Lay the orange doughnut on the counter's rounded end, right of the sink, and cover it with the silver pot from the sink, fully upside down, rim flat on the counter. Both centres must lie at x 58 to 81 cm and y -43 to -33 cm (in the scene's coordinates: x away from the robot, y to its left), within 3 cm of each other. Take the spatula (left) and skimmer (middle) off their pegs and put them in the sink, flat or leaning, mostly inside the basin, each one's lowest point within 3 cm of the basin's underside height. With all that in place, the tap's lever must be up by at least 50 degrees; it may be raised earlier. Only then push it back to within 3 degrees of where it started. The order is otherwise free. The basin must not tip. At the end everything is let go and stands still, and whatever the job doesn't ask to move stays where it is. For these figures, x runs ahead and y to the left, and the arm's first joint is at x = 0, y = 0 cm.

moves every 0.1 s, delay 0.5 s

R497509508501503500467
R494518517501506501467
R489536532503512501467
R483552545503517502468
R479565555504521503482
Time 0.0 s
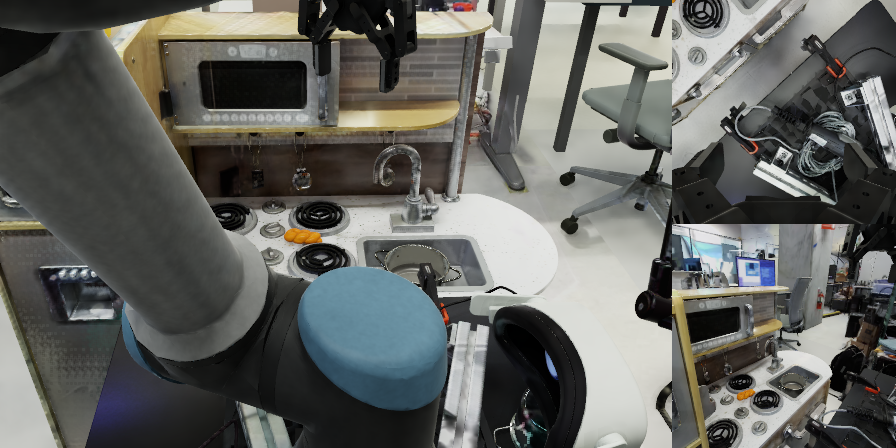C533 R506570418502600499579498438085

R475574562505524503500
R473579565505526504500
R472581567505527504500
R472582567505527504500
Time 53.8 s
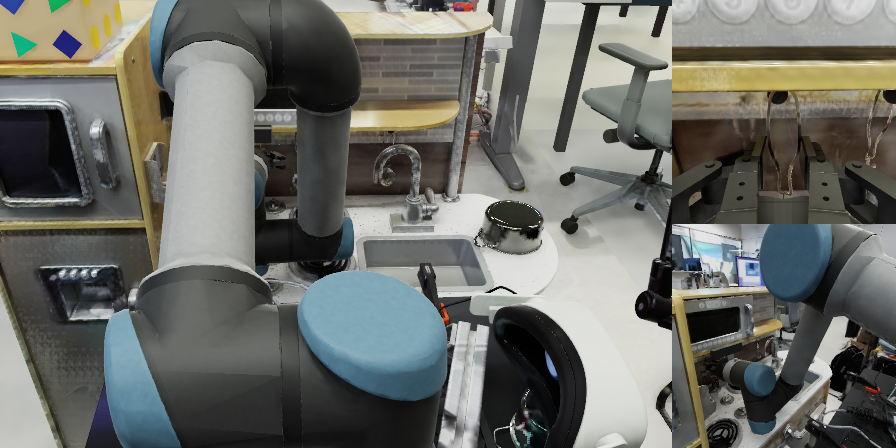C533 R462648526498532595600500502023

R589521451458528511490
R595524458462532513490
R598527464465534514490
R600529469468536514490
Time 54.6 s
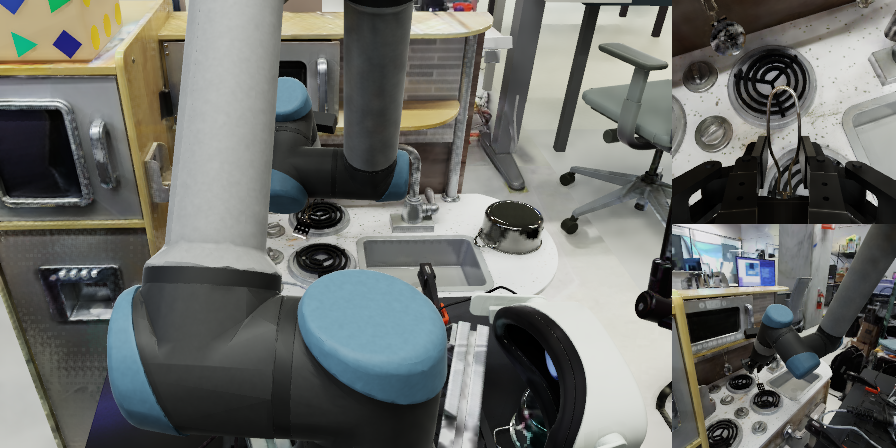C533 R497657499513589544594503466023

R598545495488530509490
R593549499491528508490
R588552501493525507490
R571552502495520505490
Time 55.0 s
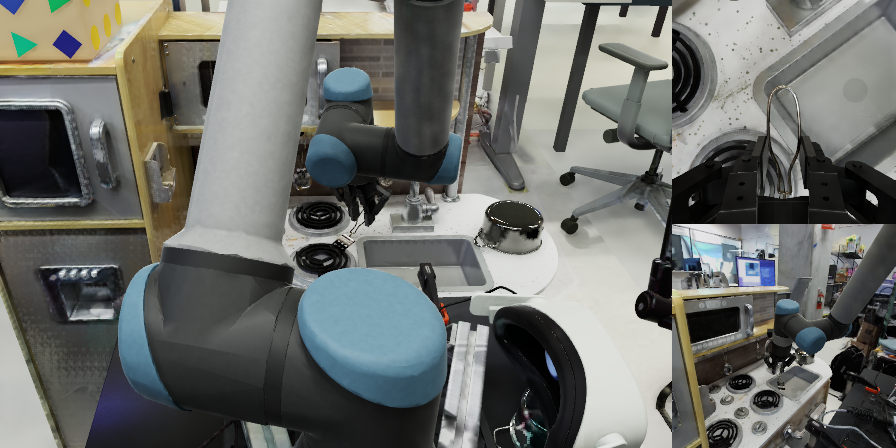C533 R521665492511598518579502439023

R555551502497515504490
R537552502498510502490
R525553503499507502490
R515550503499504501490
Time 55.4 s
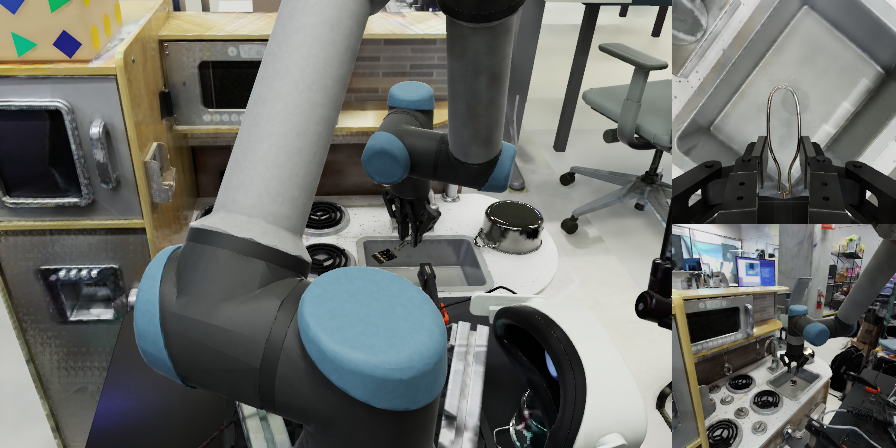C533 R544676491507600505562500421023

R510547503
R506534503
R504522502
R503512502
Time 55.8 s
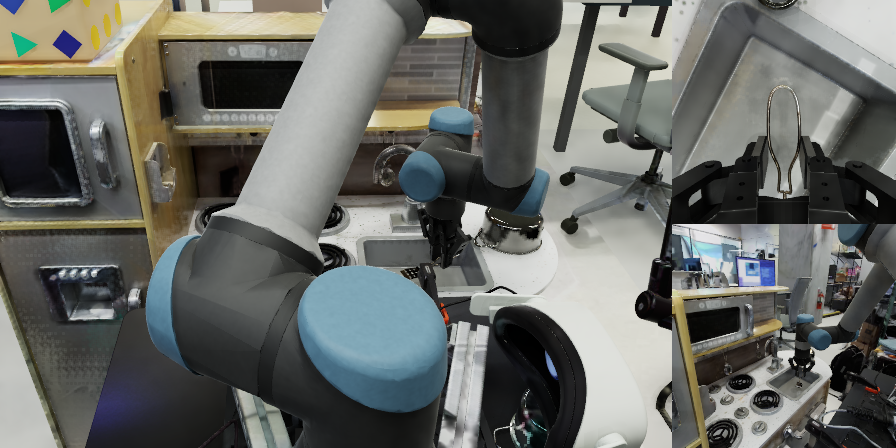C533 R556689491504600502552499415023

R502505502
R502502502
R502501502
R502500501
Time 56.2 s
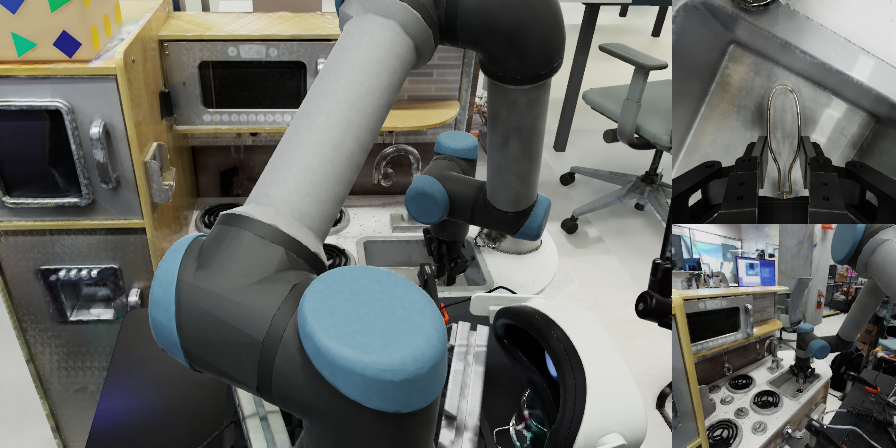C533 R558699492504600501551499414023

hold
hold
hold
hold
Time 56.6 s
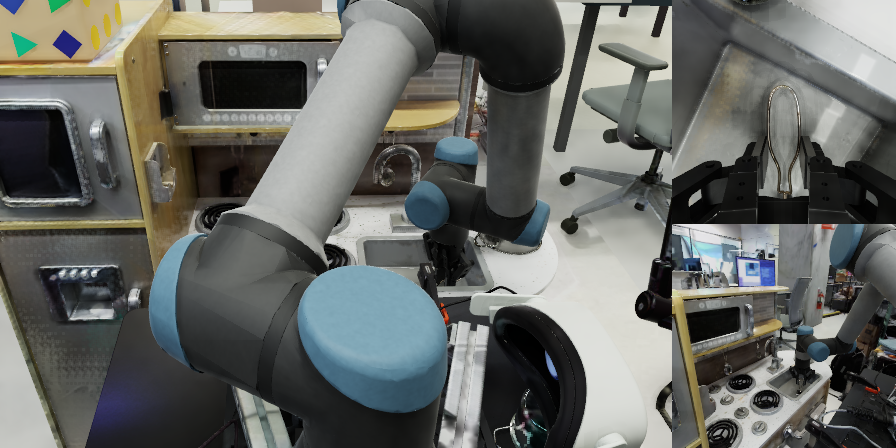C533 R558701492504600501551499414023

hold
R499500500500500500520
R499500500500500500520
R499500500500500500520
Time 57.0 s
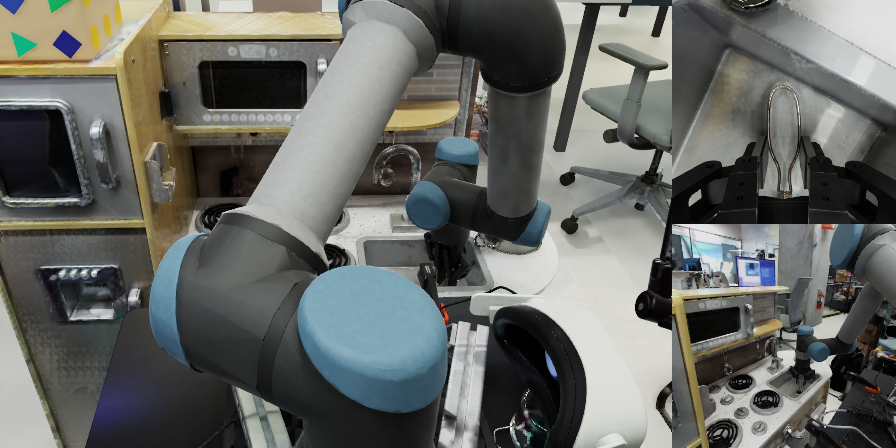C533 R559701492504600501550499414023

R499500500500500500520
R499500500500500500513
hold
hold
hold
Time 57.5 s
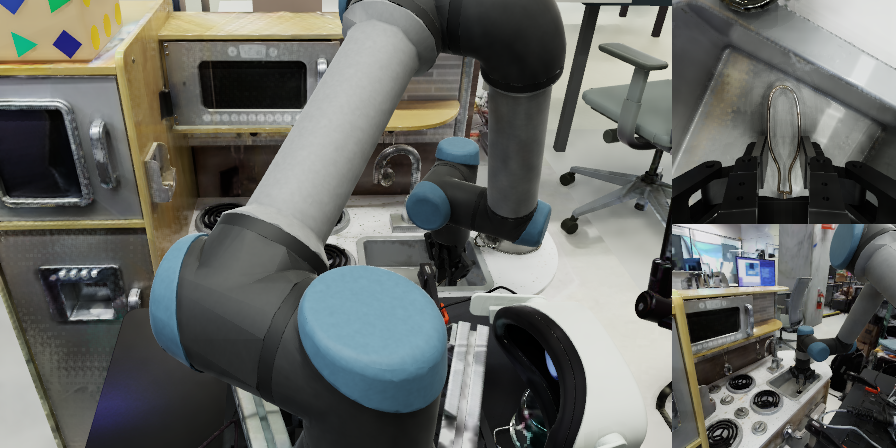C533 R559701492504600501550499414030

hold
hold
hold
hold
